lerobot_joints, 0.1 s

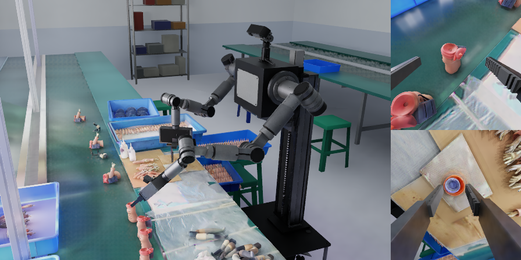R joints 148 -113 -95 -53 -8 113 -41, 429 -88 58, 1 0 -100, 87 -49 0, 33. L joints -135 -86 100 -55 -39 66 44, 693 285 91, 48 -51 -71, -72 -70 1, 92. Camera 943 1614 869, -32 -88 -34, -94 34 0
{"right_j1.pos": 147.7, "right_j2.pos": -113.2, "right_j3.pos": -95.4, "right_j4.pos": -52.9, "right_j5.pos": -8.0, "right_j6.pos": 112.8, "right_j7.pos": -41.0, "right_grip.pos": 36, "left_j1.pos": -135.3, "left_j2.pos": -86.0, "left_j3.pos": 99.7, "left_j4.pos": -55.5, "left_j5.pos": -39.5, "left_j6.pos": 66.4, "left_j7.pos": 43.8, "left_grip.pos": 100}

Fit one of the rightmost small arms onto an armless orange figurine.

{"right_j1.pos": 147.4, "right_j2.pos": -112.9, "right_j3.pos": -95.1, "right_j4.pos": -53.8, "right_j5.pos": -8.6, "right_j6.pos": 112.4, "right_j7.pos": -38.2, "right_grip.pos": 34, "left_j1.pos": -135.3, "left_j2.pos": -86.0, "left_j3.pos": 99.7, "left_j4.pos": -55.5, "left_j5.pos": -39.5, "left_j6.pos": 66.4, "left_j7.pos": 43.8, "left_grip.pos": 100}
